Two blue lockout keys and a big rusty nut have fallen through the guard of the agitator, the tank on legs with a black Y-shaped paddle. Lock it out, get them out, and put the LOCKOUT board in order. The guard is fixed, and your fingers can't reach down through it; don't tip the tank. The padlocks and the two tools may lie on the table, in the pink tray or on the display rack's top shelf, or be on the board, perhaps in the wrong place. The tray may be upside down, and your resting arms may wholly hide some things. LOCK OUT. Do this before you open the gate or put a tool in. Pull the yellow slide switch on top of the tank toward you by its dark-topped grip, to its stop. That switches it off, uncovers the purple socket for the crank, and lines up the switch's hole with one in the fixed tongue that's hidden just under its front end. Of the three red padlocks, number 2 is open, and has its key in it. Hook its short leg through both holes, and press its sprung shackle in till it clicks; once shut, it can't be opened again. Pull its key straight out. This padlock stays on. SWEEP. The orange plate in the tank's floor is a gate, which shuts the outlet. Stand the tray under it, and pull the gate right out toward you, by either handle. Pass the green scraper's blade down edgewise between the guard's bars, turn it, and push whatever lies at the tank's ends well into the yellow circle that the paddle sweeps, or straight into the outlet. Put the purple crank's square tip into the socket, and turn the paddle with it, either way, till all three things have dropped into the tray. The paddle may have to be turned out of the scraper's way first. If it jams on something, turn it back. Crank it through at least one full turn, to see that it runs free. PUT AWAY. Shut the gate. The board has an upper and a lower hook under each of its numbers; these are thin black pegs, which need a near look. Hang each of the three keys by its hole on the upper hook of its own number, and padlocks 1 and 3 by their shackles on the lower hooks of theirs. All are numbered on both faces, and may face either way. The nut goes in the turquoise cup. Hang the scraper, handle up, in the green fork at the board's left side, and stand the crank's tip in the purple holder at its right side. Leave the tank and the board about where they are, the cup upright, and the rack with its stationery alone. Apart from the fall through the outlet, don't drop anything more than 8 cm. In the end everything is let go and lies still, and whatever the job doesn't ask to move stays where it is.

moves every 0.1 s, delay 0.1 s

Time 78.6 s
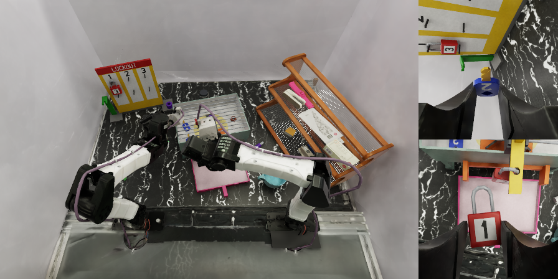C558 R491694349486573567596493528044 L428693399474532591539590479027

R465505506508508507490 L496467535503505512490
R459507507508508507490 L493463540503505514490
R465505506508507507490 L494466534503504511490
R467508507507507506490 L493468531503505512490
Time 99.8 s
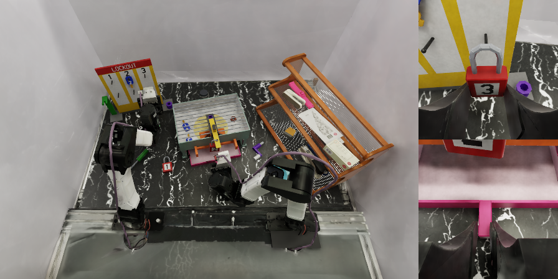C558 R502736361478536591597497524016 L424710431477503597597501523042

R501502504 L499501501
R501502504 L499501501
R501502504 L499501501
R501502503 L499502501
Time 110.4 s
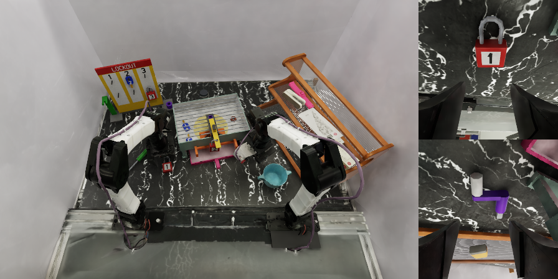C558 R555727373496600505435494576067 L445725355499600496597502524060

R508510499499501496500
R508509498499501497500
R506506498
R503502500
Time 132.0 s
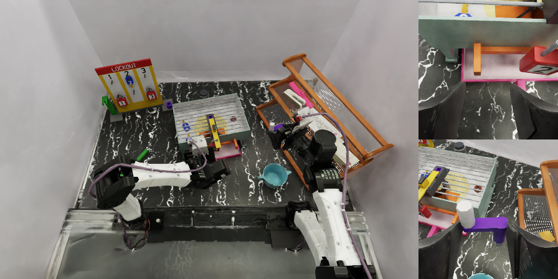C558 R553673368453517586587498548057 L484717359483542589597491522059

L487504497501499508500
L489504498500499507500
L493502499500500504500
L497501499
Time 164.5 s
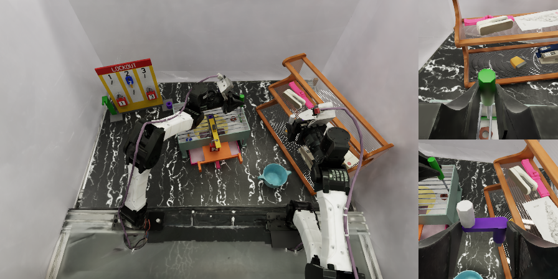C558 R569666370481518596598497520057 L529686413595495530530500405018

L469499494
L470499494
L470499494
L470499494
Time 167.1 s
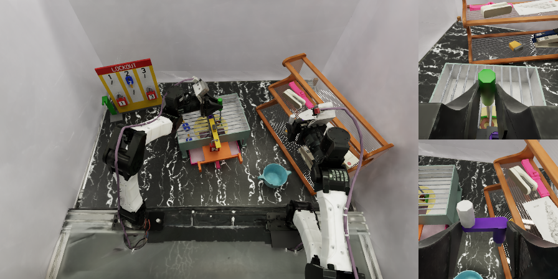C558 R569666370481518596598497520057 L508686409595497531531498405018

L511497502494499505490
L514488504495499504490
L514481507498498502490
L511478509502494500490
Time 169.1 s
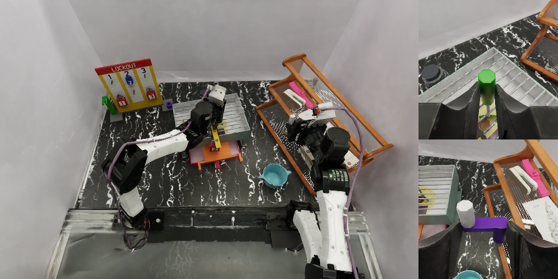C558 R569666370481518596598497520057 L506684409537507593593503463018

L496483506505469493490
L497490505504469494490
L497493504503469494490
L497494503503470495490
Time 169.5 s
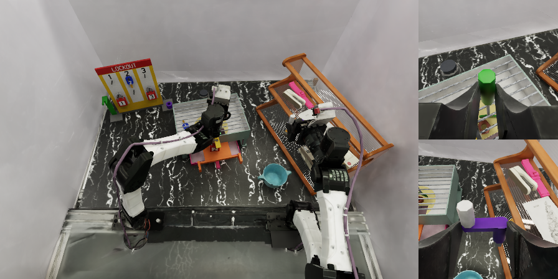C558 R569666370481518596598497520057 L505682408512504599599504488018

L497493501503470494490
L498494501503471495490
L500495499503471495490
L504496500503480495490
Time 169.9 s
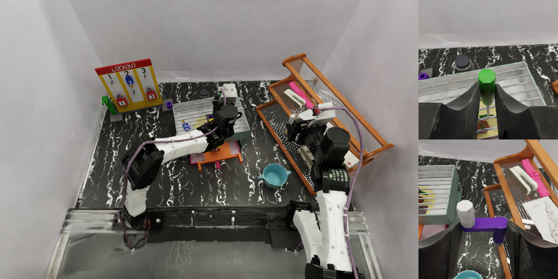C558 R569666370481518596598497520057 L505680408487502599599504513018

L506497500502488495490
L508497501502495495490
L509496502502498494490
L511495502503499494490
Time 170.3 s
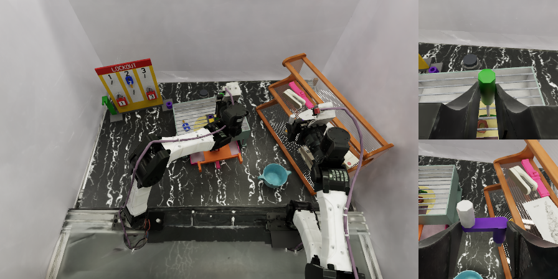C558 R569666370481518596598497520057 L505679408479502598598504521018

L512496502503500494490
L511497502503500495490
L512497502503500495490
L511497502503500495490
L511497502503500495490
L511497502503500495490
L511497502503500495490
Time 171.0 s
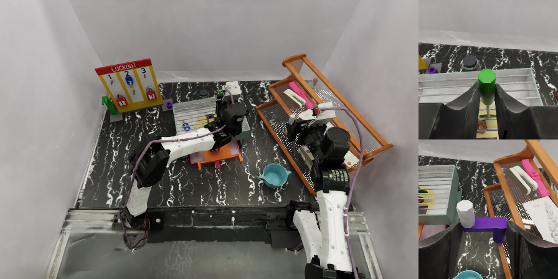C558 R569666370481518596598497520056 L505679408479502598598503521018

L510497501503500495490
L508497500502500495490
L504497500502500496490
L501496500501499497490
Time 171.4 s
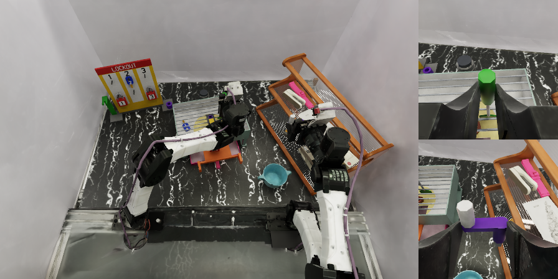C558 R569666370481518596598497520056 L508679408480501598598500520018

L499498501
hold
hold
L499503500
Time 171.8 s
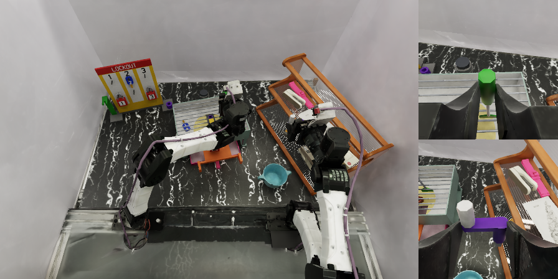C558 R569666370481518596598497520056 L509677408479500598598497521018

L499503500
L499503500
L499503500
L499503500
L499503500
L499503500
L499502500
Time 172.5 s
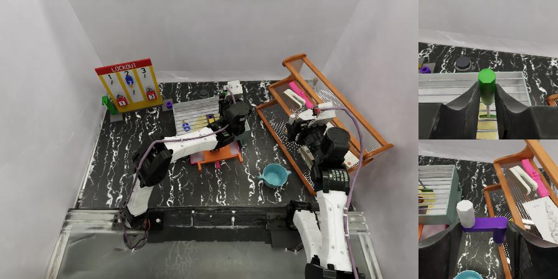C558 R569666370481518596598497520056 L508678408479500598598498521018

hold
hold
L500498500
L501495501
L502494501499500500490
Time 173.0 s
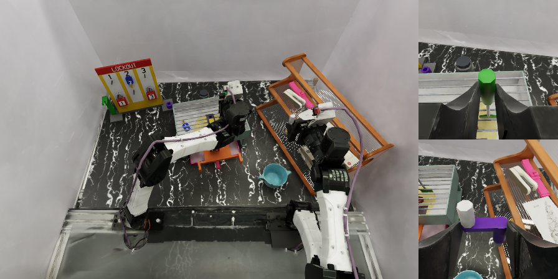C558 R569666370481518596598497520056 L508678408479501598598499521018

L502490501
L501488501
L501488500
L500488500
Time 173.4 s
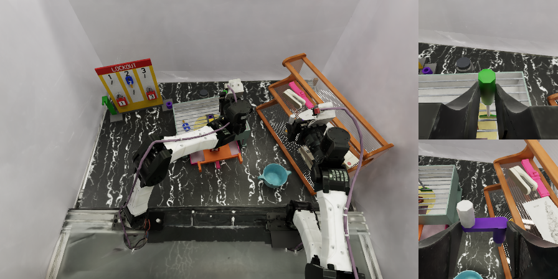C558 R569666370481518596598497520056 L509676409479502598598499521018

L500486500
L500485500
L500484500
L500483500
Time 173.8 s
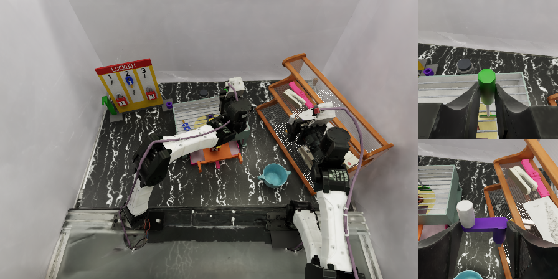C558 R569666370481518596598497520056 L509674409479502598598500521018

L499482499
L499482499
L499482499
L499481499
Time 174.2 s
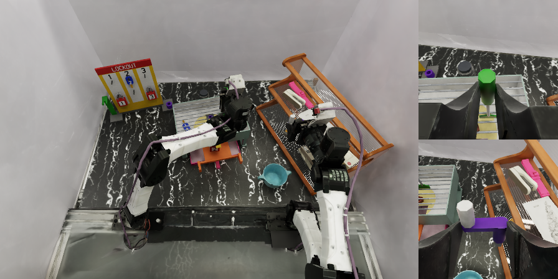C558 R569666370481518596598497520056 L509672409479502598598500521018

L499480499
L499481499
L499481498
L498481498
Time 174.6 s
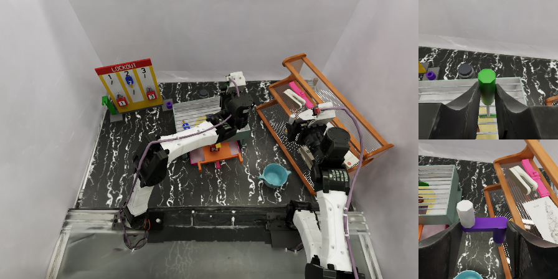C558 R569666370481518596598497520056 L509669409479502598598500521018

L498481498
L498483498
L498485498
L498487498
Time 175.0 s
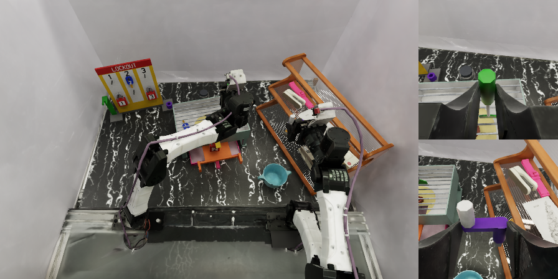C558 R569666370481518596598497520056 L509667409479502598598501521018

L498488498
L499488498
L499488499
L499488499
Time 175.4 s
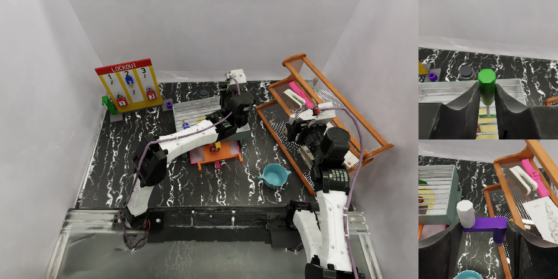C558 R569666370481518596598497520056 L509667409479502598598501521018

L499490499
L498493498
L498494498
L498495498
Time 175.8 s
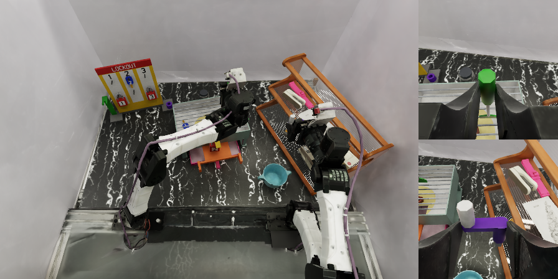C558 R569666370481518596598497520056 L509666409479502598598499521018

L498495498
L498495499
L499496499
hold
hold
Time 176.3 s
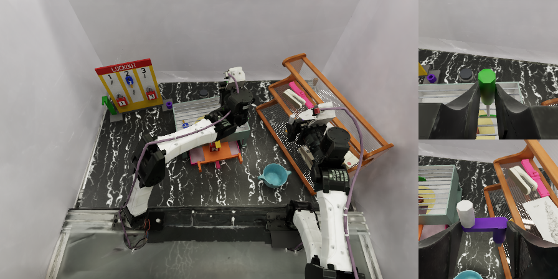C558 R569666370481518596598497520056 L509664409479501598598498521018

L501502500
L500502500
L500502500
L500502500
L500502500
L500502500
L500502500
L500502500
L500502500
L499497499498500503490
L498493499497500505490
L499484499498500503490
L501474501500501499490
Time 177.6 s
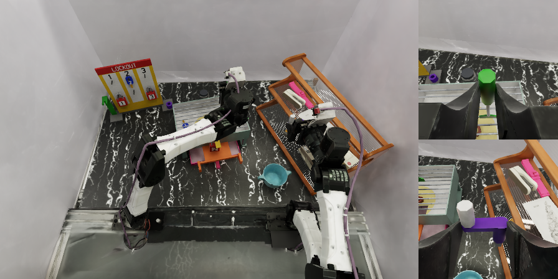C558 R569666370481518596598497520056 L508663408479502598598501521018

L489474499502501497490
L476481497502502497490
L463491494
L456494493
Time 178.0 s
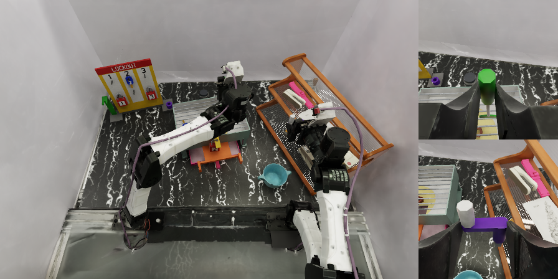C558 R569666370481518596598497520056 L504657406480502598598499520018

L464493498502502498490
L466497499
L468502498501503500490
L475507498499503502490
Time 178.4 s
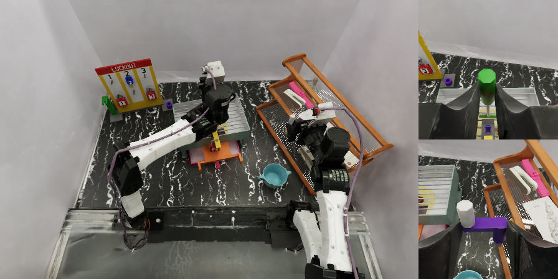C558 R569666370481518596598497520056 L491655403479501598598496521018

L469504498499503502490
L467500498500503501490
L472504498500503501490
L468502498502502500490
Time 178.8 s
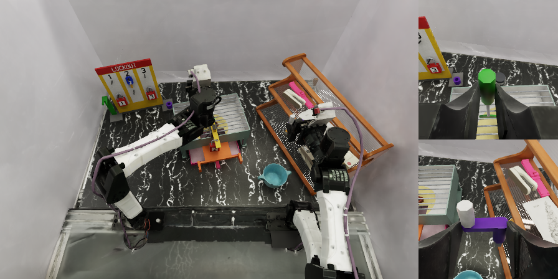C558 R569666370481518596598497520056 L479656401479502598598497521018

L470501498503503498490
L475504499503503499490
L481509501502502500490
L491514502501502501490
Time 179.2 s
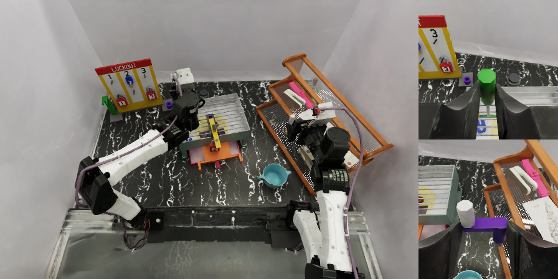C558 R569666370481518596598497520056 L469655399478500598597493521018

L496522503499502503490
L496524504498502504490
L496518504498501503490
L496512504
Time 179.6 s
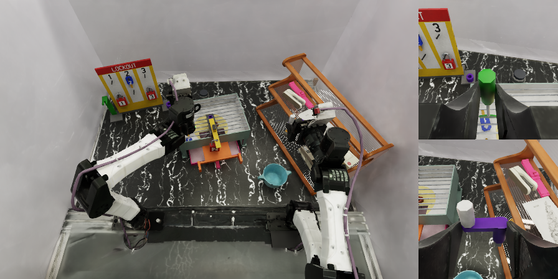C558 R569666370481518596598497520056 L467662398479502598598496521018

L497508503
L497510503500501502490
L496511503
L497512504
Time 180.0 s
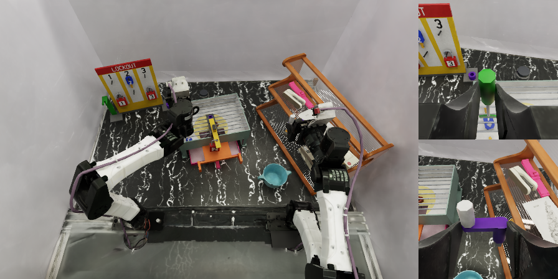C558 R569666370481518596598497520056 L465664397478502598598496522018

L498509504
L499506505
L500503505
L500502505
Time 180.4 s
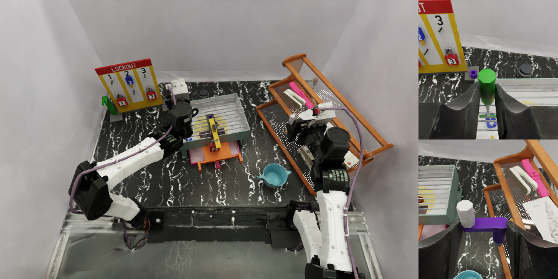C558 R569666370481518596598497520056 L465666397478502598598496522018

L500503504
L501503504
L501503504
L501503503
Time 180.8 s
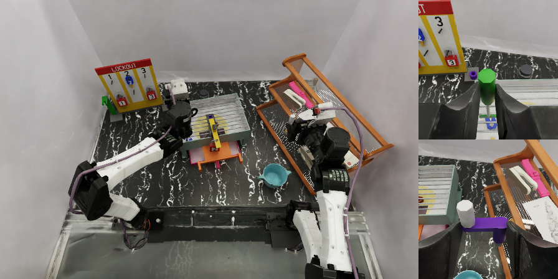C558 R569666370481518596598497520056 L464665398479501598598497521018

L502503503
L502504502
L502504501
L501504501
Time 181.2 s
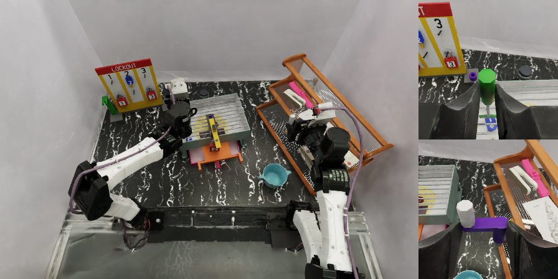C558 R569666370481518596598497520056 L465665398480501598598497520018

L501504501
L501504501
L501503501
hold
hold
